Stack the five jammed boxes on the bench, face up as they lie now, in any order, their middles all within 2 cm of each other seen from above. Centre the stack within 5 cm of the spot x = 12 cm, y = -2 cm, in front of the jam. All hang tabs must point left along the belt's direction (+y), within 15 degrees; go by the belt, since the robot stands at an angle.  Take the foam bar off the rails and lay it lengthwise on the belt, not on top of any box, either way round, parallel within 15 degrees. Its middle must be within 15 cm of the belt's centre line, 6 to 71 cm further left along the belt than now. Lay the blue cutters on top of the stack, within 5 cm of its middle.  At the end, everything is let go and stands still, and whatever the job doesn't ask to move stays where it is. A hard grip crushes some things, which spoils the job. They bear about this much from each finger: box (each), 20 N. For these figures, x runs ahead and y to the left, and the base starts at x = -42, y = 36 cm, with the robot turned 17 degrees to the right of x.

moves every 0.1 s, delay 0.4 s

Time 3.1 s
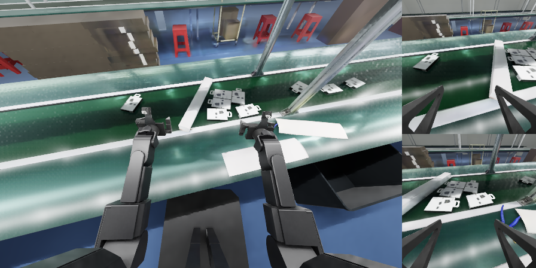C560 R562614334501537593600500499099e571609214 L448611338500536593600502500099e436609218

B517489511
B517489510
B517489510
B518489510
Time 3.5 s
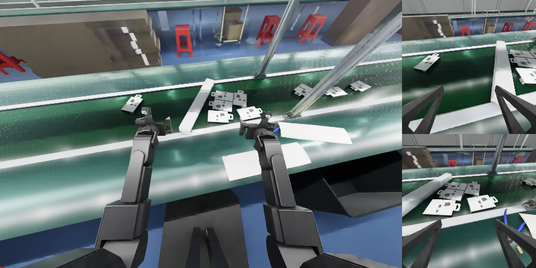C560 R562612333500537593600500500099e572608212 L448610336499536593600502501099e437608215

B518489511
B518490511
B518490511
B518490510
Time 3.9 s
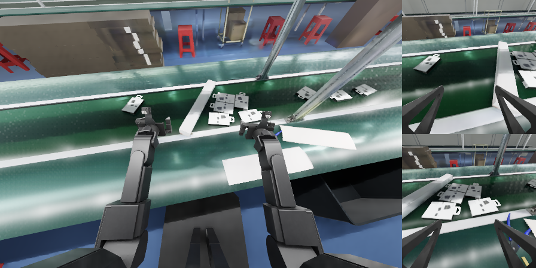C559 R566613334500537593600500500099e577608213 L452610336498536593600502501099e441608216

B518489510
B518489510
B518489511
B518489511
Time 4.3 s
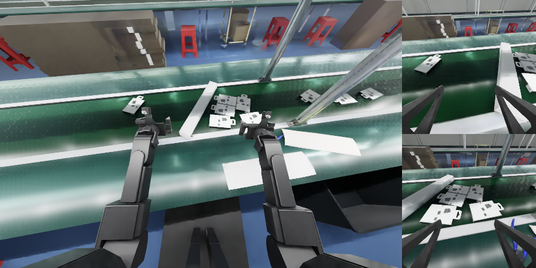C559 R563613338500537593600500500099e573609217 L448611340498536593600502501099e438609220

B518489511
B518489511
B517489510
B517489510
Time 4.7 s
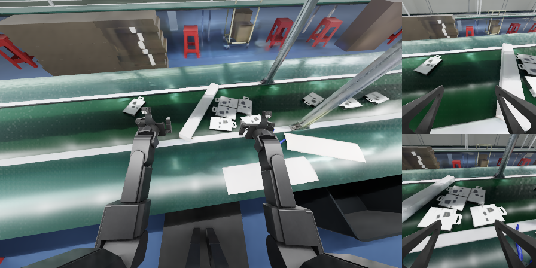C560 R564613335501537593600500499099e573608214 L450610338500536593600502500099e438608218

B517490510
B518490511
B518490511
B518489511
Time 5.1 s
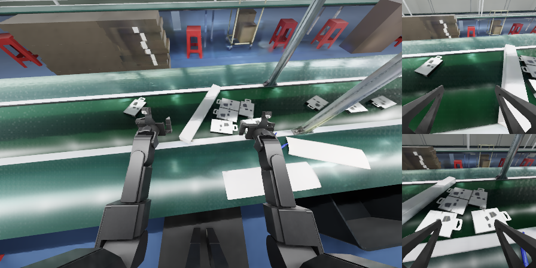C559 R562611337501537593600500499099e571606216 L448608340499536593600502500099e436606220

B518489510
B518489510
B518489510
B518489511
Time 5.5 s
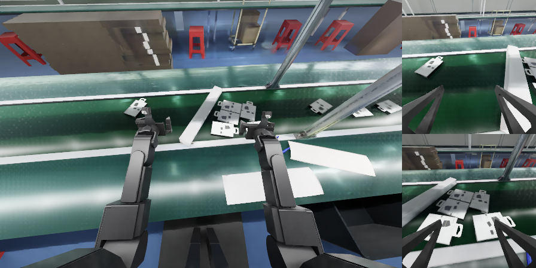C559 R563613335502537593600500498099e571608214 L449610340501536593600502499099e436608220

B517489511
B517489511
B517489510
B518490510
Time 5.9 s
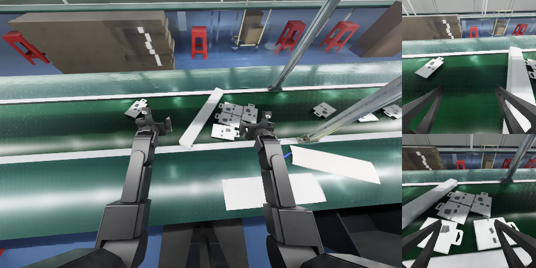C560 R563612336500537593600500500099e573608215 L449610339499536593600502501099e438608218

B518490510
B518490511
B518489511
B517489511
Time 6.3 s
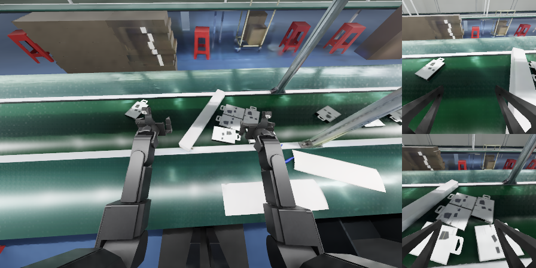C560 R563615333500537593600500500099e573610213 L448612336498536593600502501099e438610215

B517489511
B517489510
B518489510
B518489510
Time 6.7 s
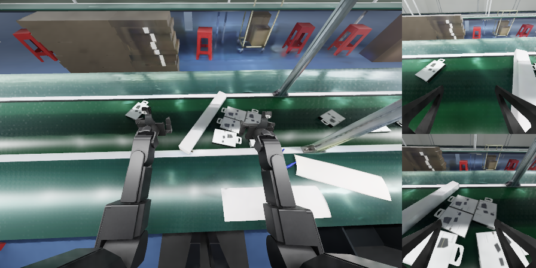C560 R564613332500537593600500500099e574608211 L450610335499536593600502501099e439608214

B518489511
B518489511
B513492508
B509494504
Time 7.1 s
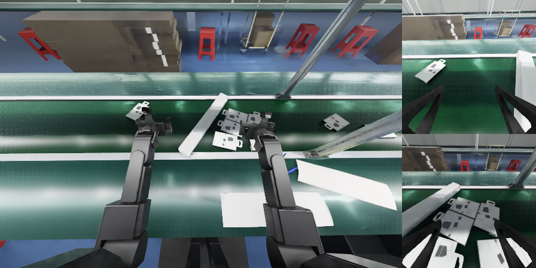C559 R560613336500537593600500500099e570608215 L446610339499536593600502501099e435608219

B505496502
hold
hold
hold
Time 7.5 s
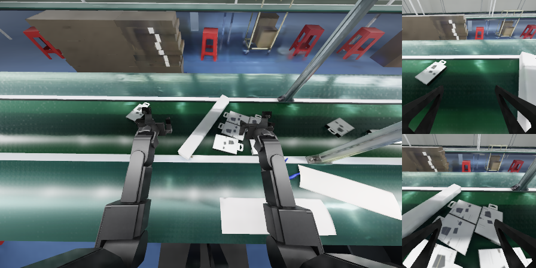C559 R565610337500537593600500500099e574605216 L450607340499536593600502500099e439605219

hold
L507501502497502500500
L514501503494504500500
L534497509489508501500
L550494515485512501500
L567488521483516502500
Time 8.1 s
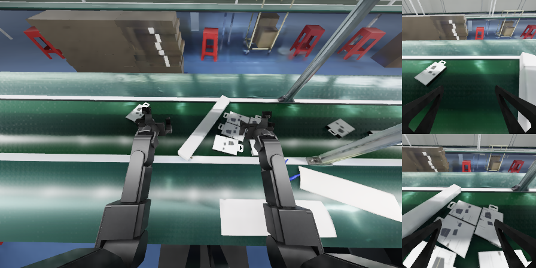C559 R565610336500537593600500500099e574605215 L450608339499537593600502500099e439605220

L574491521479517503500
L577501522477518505500
L576511521477518505500
L572527519476517507500
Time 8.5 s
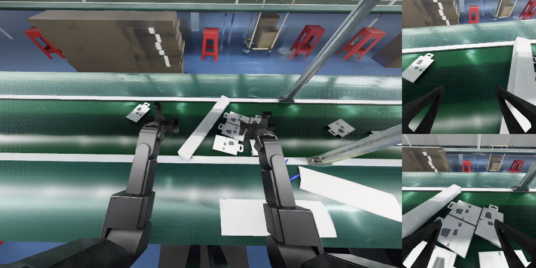C559 R565610336500537593600500500099e574605215 L463610341508557582599503488099e441605229

L570537516476516509500e524476563
L556542512481513508500e516476552
L539541510486510508500
L520534503490505504500
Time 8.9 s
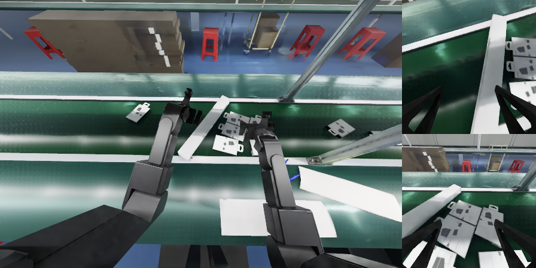C559 R565610336500537593600500500099e574605215 L491612347519581555593502464099e451602253

L511524500495503502500
L504509500e495496508
L503501501e495496507
L499499504
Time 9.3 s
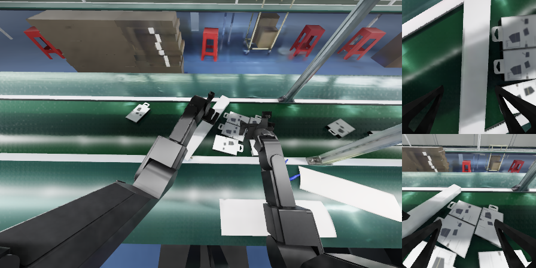C559 R565610336500537593600500500099e574605215 L510626352518593532587501450099e458595271

L495499505
L495499504
L495499504
L496499504
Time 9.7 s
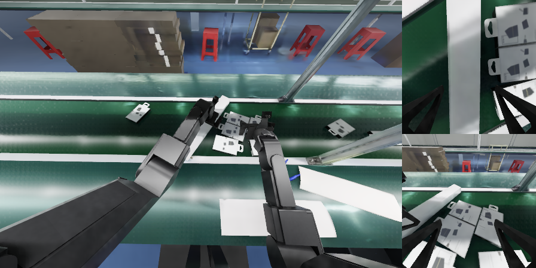C559 R565610336500537593600500500099e574605215 L515629350520594529585498447099e459594273

L498500502
hold
hold
hold
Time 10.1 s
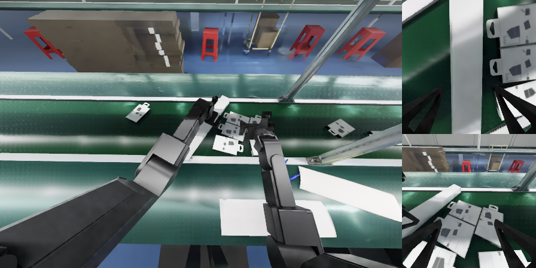C559 R565610336500537593600500500099e574605215 L514629351519594529585499447099e458593273

L499503501
L499506501
L498507500
L498507500499500501495e491496507
L498507501499501501495e490495508
L497507502500502502492
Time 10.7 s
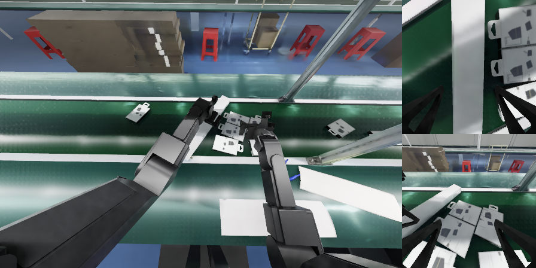C559 R565610336500537593600500500099e574605215 L513630352519594530585500448099e458593274

L501507500500501500492
L502508498500501499493
L502508498e494497504
L501509497e494497505
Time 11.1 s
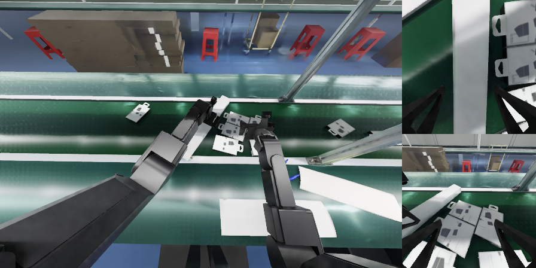C559 R565610336500537593600500500099e574605215 L512632352518594529585500448093e456592275

L499509499
L501506500
L503506499
L503507499
